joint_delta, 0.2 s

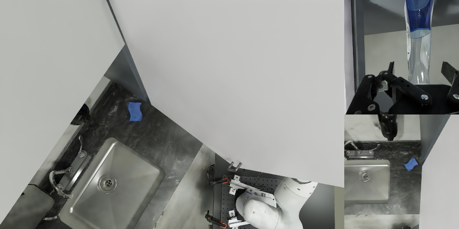R joints 70 -57 -79 -72 -95 137 34, 460 -703 617, 56 -78 -29, 82 58 1, 88. Camera 447 -248 1410, 1 -16 -99, -100 -7 0

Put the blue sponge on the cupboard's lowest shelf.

R342523569322490507582499
